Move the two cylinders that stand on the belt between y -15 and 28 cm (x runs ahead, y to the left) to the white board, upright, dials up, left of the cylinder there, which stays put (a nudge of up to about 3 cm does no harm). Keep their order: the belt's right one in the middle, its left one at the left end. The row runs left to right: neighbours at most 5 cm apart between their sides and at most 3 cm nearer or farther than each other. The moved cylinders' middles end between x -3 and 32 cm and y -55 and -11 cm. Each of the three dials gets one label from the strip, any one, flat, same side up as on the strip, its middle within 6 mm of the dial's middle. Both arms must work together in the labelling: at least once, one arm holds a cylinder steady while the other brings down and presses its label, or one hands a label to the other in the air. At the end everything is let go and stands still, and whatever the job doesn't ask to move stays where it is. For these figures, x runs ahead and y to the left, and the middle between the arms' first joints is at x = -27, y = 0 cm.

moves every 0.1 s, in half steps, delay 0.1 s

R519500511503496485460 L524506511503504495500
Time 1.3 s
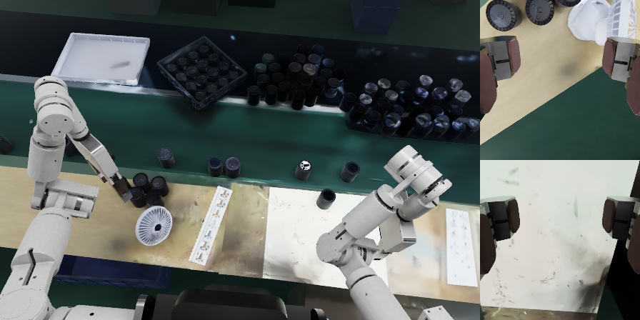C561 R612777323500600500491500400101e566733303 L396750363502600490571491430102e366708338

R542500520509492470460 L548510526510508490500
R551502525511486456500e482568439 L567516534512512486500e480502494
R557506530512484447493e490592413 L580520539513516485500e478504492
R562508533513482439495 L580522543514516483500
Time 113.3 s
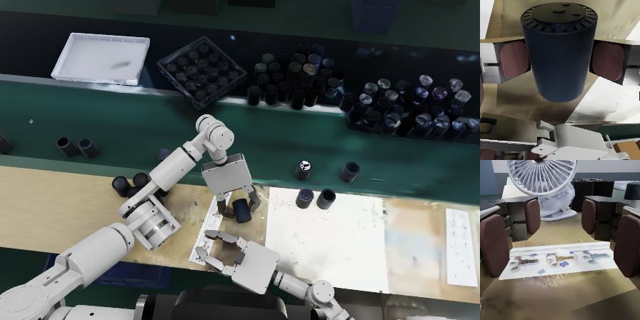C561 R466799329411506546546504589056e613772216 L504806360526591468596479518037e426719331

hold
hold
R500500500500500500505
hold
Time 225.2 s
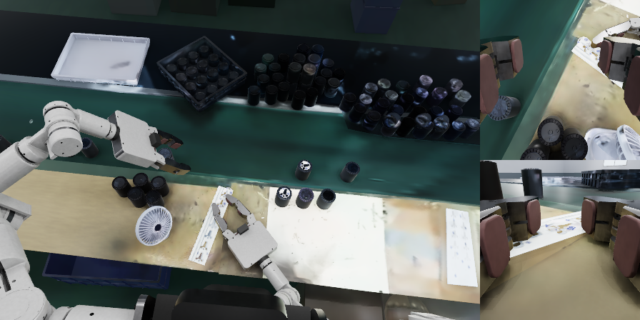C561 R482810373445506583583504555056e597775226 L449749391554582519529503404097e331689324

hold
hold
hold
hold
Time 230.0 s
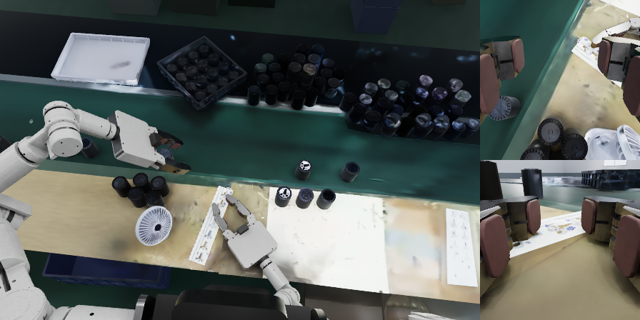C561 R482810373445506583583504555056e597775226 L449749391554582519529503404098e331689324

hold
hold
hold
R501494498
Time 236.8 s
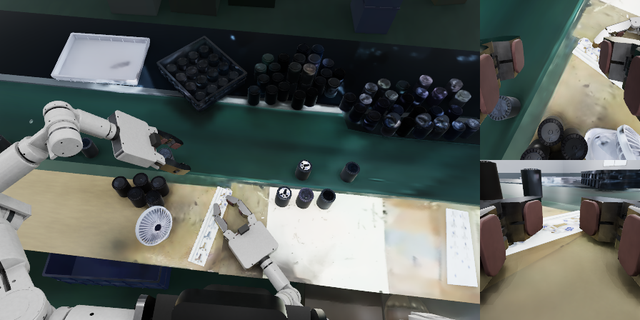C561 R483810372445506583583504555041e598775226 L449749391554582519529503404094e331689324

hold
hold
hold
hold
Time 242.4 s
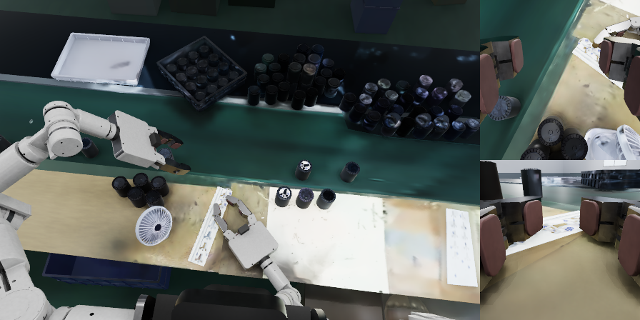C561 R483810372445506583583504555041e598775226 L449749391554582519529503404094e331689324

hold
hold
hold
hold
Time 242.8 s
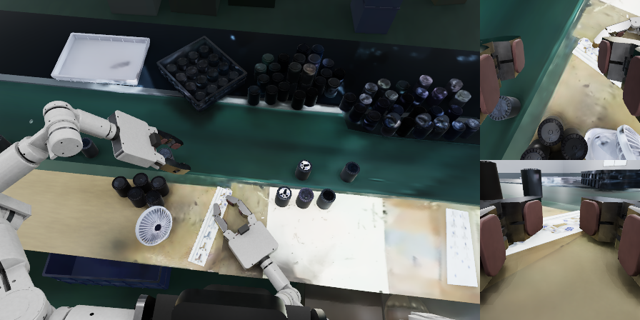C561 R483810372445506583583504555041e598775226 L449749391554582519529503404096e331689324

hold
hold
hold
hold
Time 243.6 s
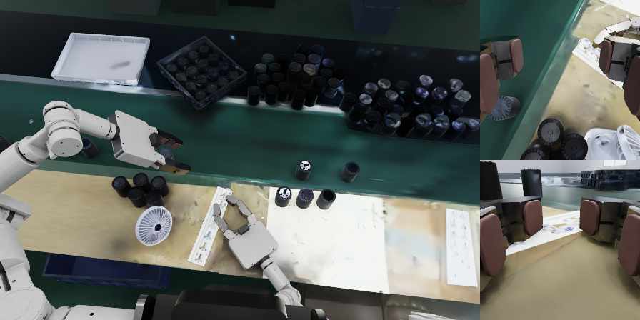C561 R483810372445506583583504555041e598775226 L449749391554582519529503404094e331689324

hold
hold
hold
hold
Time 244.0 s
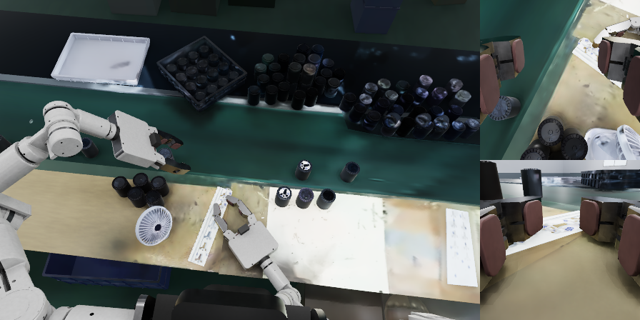C561 R483810372445506583583504555041e598775226 L449749391554582519529503404096e331689324

hold
hold
hold
hold
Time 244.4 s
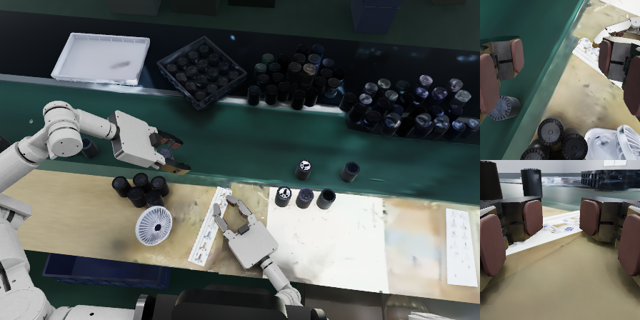C561 R483810372445506583583504555041e598775226 L449749391554582519529503404098e331689324

hold
hold
hold
hold
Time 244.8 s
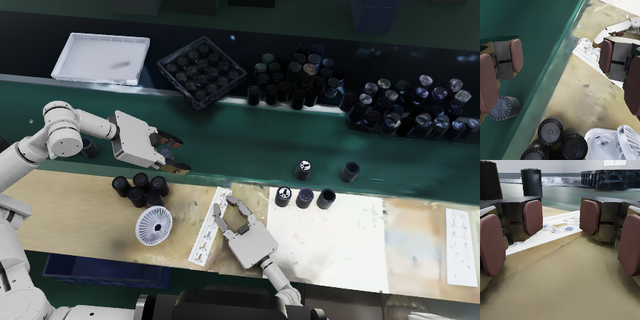C561 R483810372445506583583504555041e598775226 L449749391554582519529503404094e331689324

hold
hold
hold
hold
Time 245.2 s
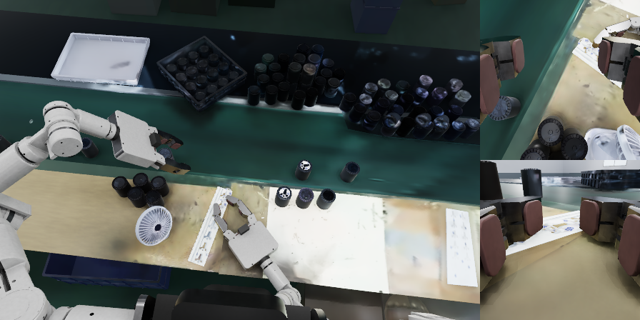C561 R483810372445506583583504555041e598775226 L449749391554582519529503404095e331689324

hold
hold
hold
hold
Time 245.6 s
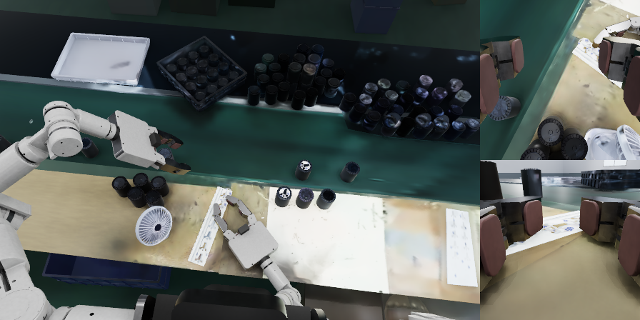C561 R483810372445506583583504555041e598775226 L449749391554582519529503404098e331689324

hold
hold
hold
hold
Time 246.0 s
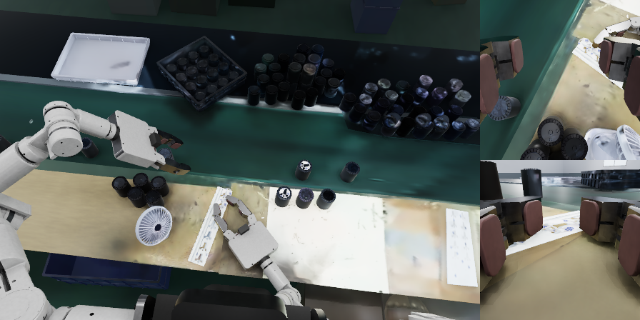C561 R483810372445506583583504555041e598775226 L449749391554582519529503404094e331689324

hold
hold
hold
hold
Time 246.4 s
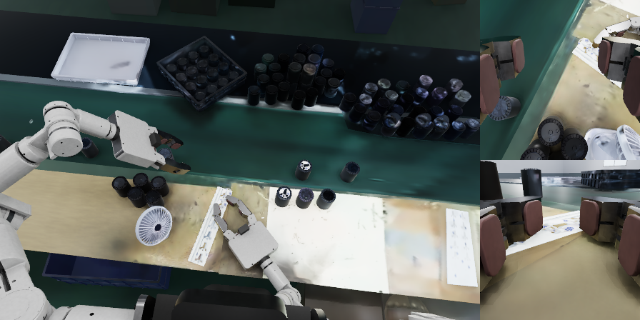C561 R483810372445506583583504555041e598775226 L449749391554582519529503404096e331689324

hold
hold
hold
hold
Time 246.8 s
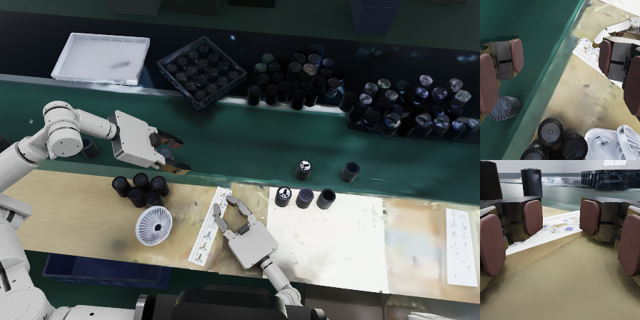C561 R483810372445506583583504555041e598775226 L449749391554582519529503404098e331689324

hold
hold
hold
hold
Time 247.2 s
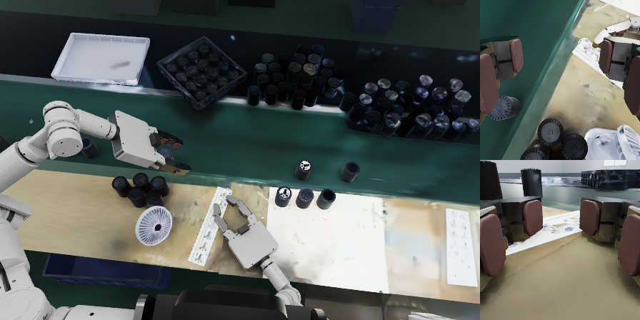C561 R483810372445506583583504555041e598775226 L449749391554582519529503404095e331689324

hold
hold
hold
hold
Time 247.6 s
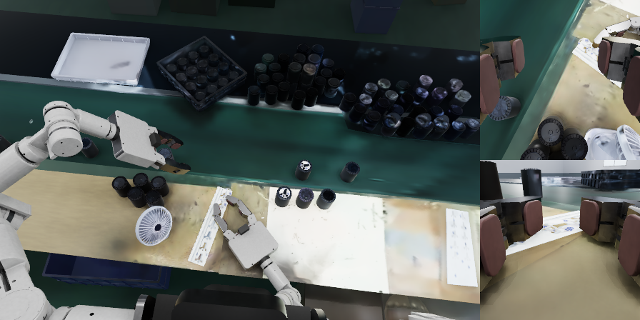C561 R483810372445506583583504555041e598775226 L449749391554582519529503404096e331689324

R500498500 L500500500500500500507
R500496500 L500500500500500500505
R500490500
R500488500 Le508518503
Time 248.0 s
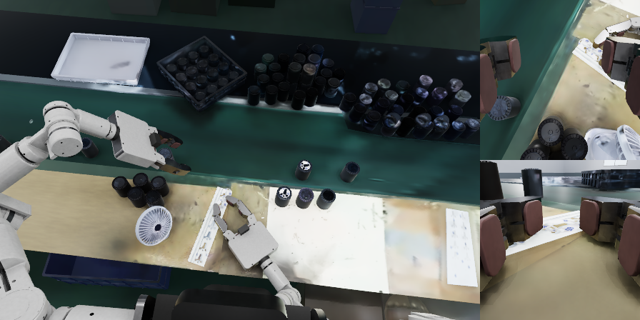C561 R483810372444506583583504556041e598775225 L449749391554582519529503404101e331689324

R502492501 Le508518503
hold
hold
hold
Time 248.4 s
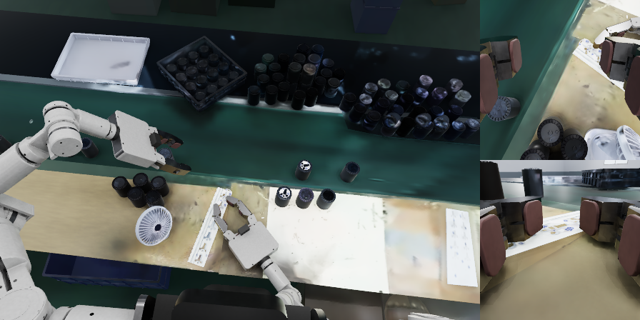C561 R483810372444506583583505556041e597775224 L450749391554582519529503404102e331691324

hold
hold
hold
hold
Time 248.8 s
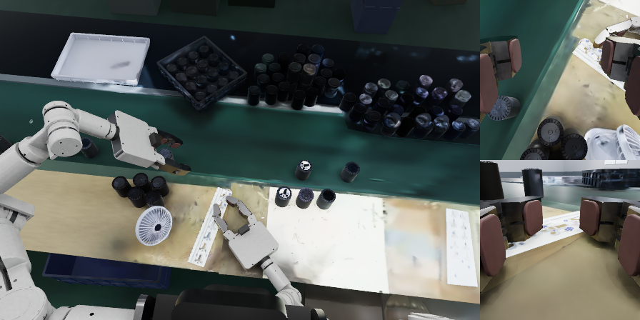C561 R483810372444506583583505556041e597775224 L449749391554582519529503404101e331691324

hold
hold
hold
hold
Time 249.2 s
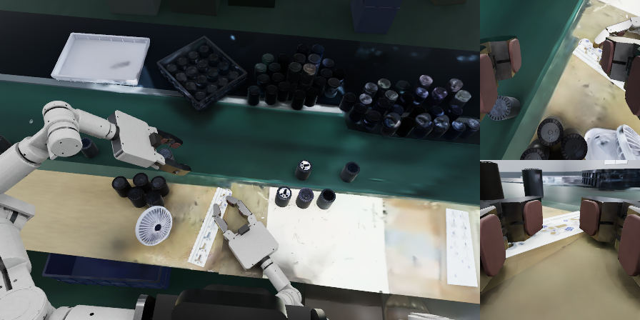C561 R483810372444506583583504556041e597775224 L449749391554582519529503404101e332691324

hold
hold
hold
hold
hold
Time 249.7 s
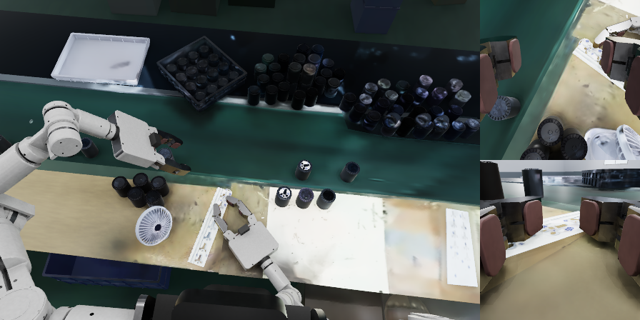C561 R483810372444506583583504556041e597775224 L449749391554582519529503404101e332691324

hold
hold
hold
hold
hold
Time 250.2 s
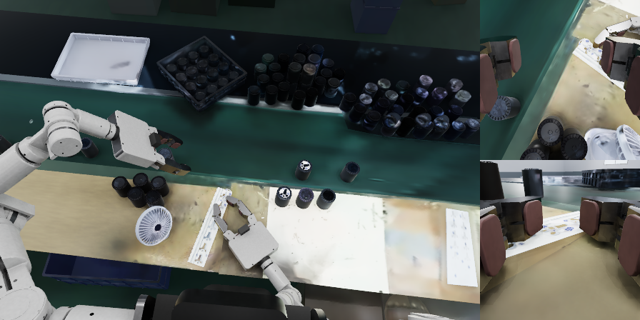C561 R483810372444506583583504556041e597775224 L449749391554582519529503404101e332691324

hold
hold
hold
hold
hold
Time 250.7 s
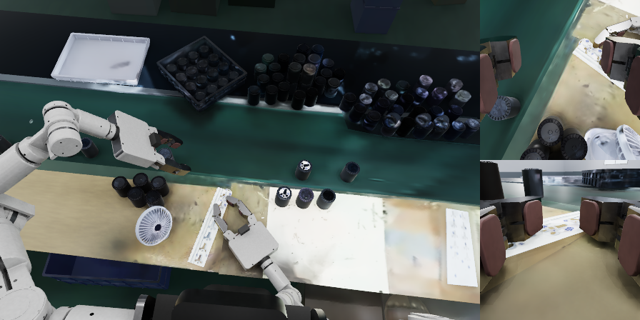C561 R483810372444506583583504556041e597775224 L449749391554582519529503404101e332691324

hold
hold
hold
hold
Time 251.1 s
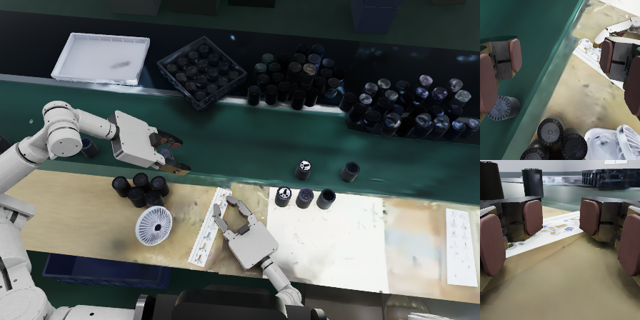C561 R483810372444506583583504556041e597775224 L449749391554582519529503404102e332691324

hold
hold
hold
hold
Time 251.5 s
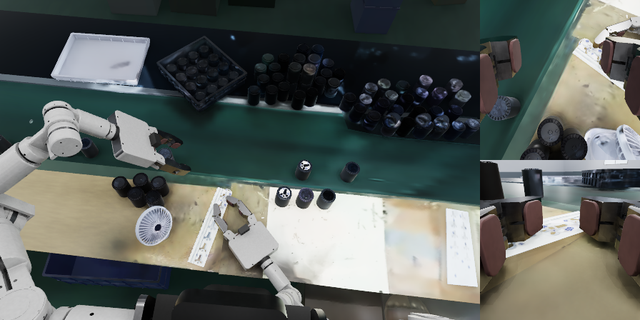C561 R483810372444506583583504556041e597775224 L449749391554582519529503404100e332691324

hold
hold
hold
hold
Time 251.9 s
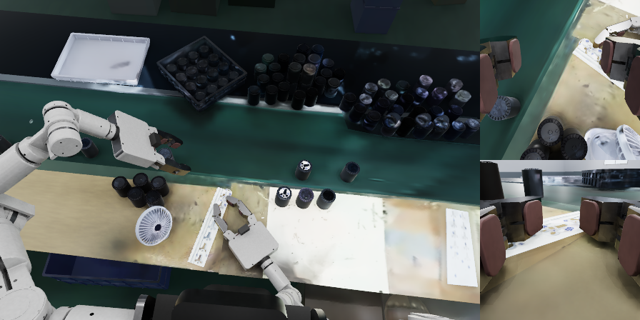C561 R483810372444506583583504556041e597775224 L449749391554582519529503404101e332691324

hold
hold
hold
hold
hold
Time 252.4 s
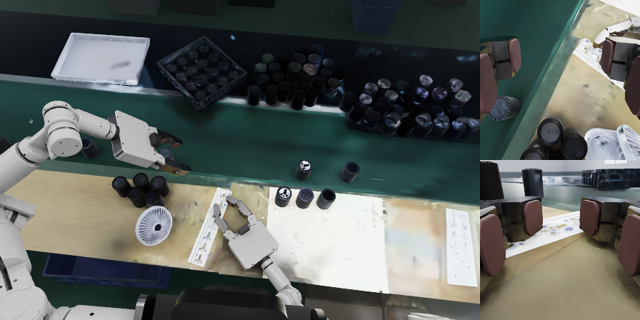C561 R483810372444506583583504556041e597775224 L449749391554582519529503404101e332691324

hold
hold
hold
hold
hold
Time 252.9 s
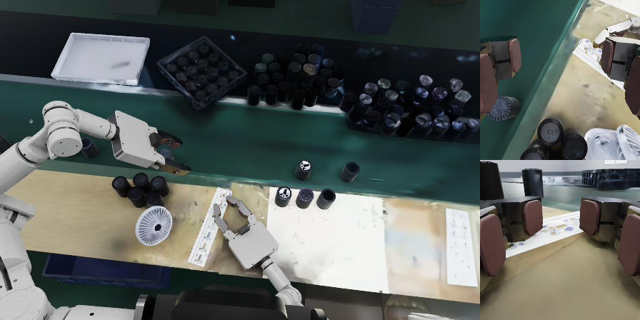C561 R483810372444506583583504556041e597775224 L449749391554582519529503404101e332691324

hold
hold
hold
hold
hold
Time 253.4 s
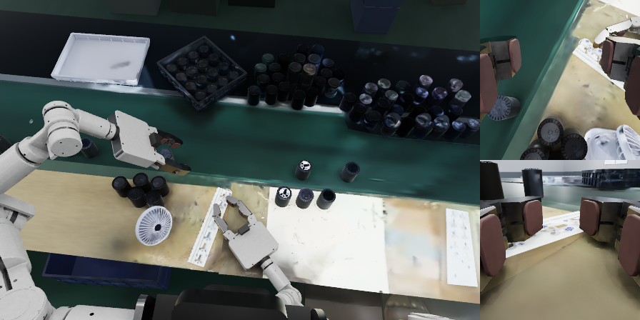C561 R483810372444506583583504556041e597775224 L449749391554582519529503404100e332691324

hold
hold
hold
hold
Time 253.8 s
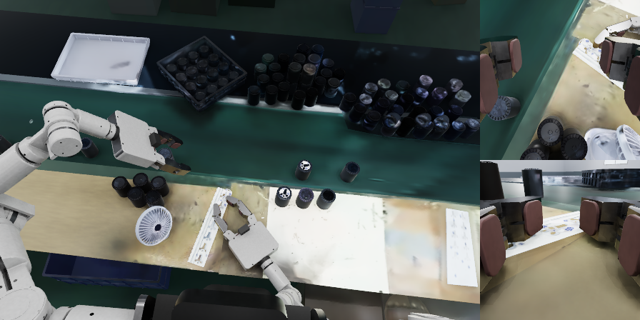C561 R483810372444506583583504556041e597775223 L449749391554582519529503404102e332691324

R503482499
R506464499
R519446501500498500500
R529438500500496500500
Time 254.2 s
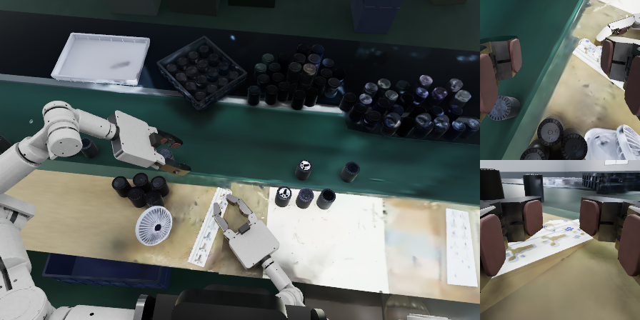C561 R484803371443507582582504557041e597774219 L449749391554582519529503404101e332691324

R550440505497490498500
R564448503493482495500
R580448507496478495500
R583450506497476493500e577498533
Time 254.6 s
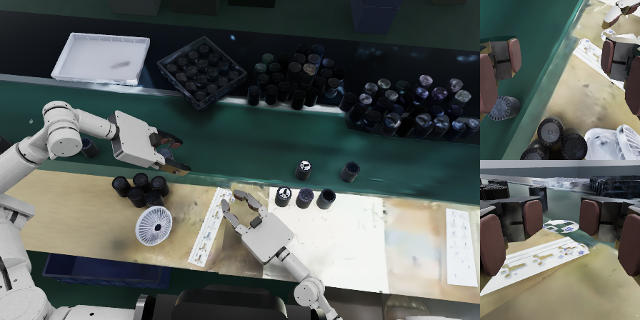C561 R495791371433511574574505567041e603772217 L449749391554582519529503404101e332691324

R585456508497476491500e569494538
R585452510495480494500
R584464509496480495500
R581468510498482496500
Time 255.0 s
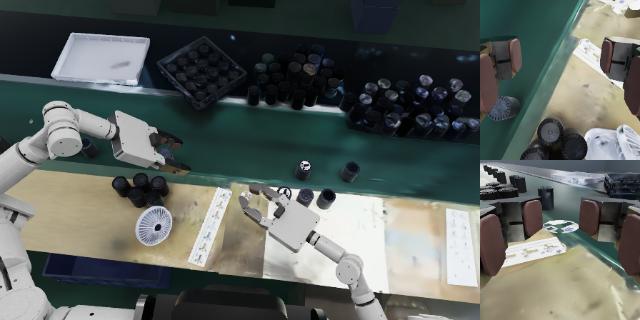C561 R511782371422516561562505578041e621770226 L449749391554582519529503404102e332691324

R582476508499486497500e564478537
R582478508501490498500e546480525
R588482507502494501500
R596488508502494504500
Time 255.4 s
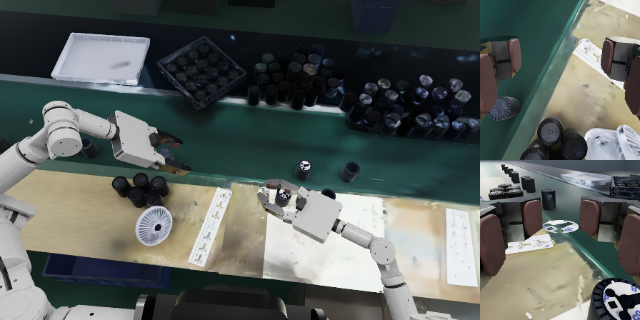C561 R528778372417517553554504584041e635765233 L449749391554582519529503404100e332691324

R601494509502496504500
R598496509502496504500
R597498504502496504500
R598498507502496504500
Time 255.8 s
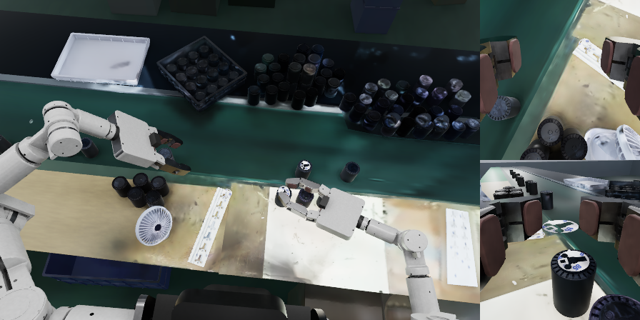C561 R548777372414513550551504586041e643761236 L449749391554582519529503404101e332691324

R586504506
R578504507502498504500
R555514504
R540524506
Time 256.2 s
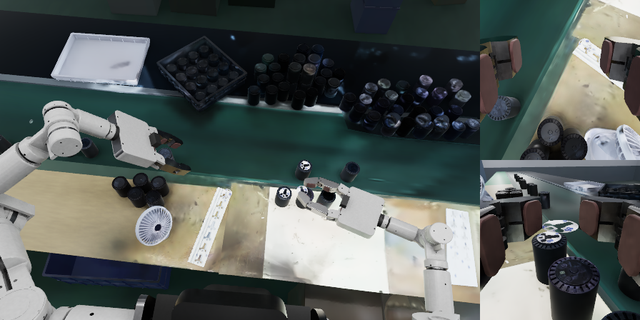C561 R564779373413510548549505587041e647758239 L449749391554582519529503404102e332691324

R519516504
R506504502
hold
hold
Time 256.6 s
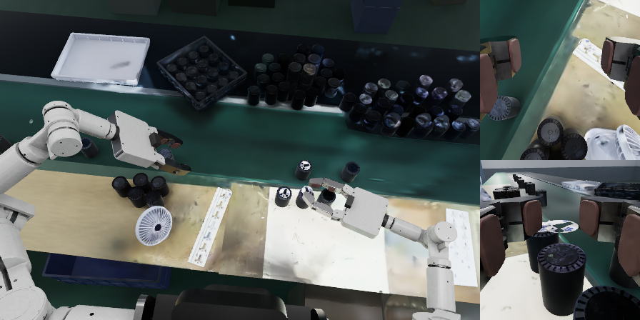C561 R566781374413510548549505587041e647758241 L449749391554582519529503404100e332691324

hold
hold
hold
hold
hold
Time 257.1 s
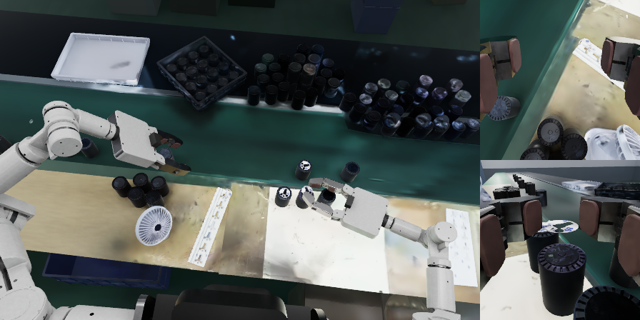C561 R566781374413510548549505587041e647758241 L449749391554582519529503404100e332691324

hold
hold
hold
hold
hold
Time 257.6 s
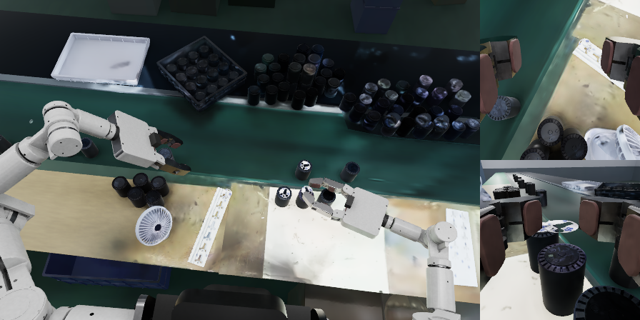C561 R566781374413510548549505587041e647758241 L449749391554582519529503404100e332691324

hold
hold
hold
hold
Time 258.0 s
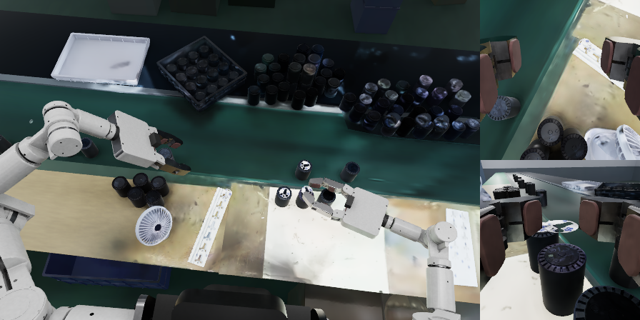C561 R566781374413510548549505587041e647758241 L449749391554582519529503404101e332691324

hold
hold
hold
hold
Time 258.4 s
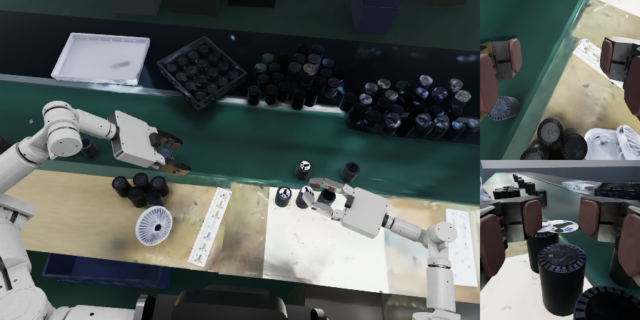C561 R566781374413510548549505587041e647758241 L449749391554582519529503404102e332691324

hold
hold
hold
hold
hold
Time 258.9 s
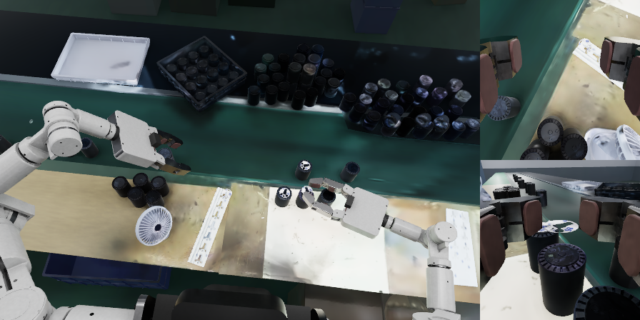C561 R566781374413510548549505587041e647758241 L449749391554582519529503404102e332691324

hold
hold
hold
hold
hold
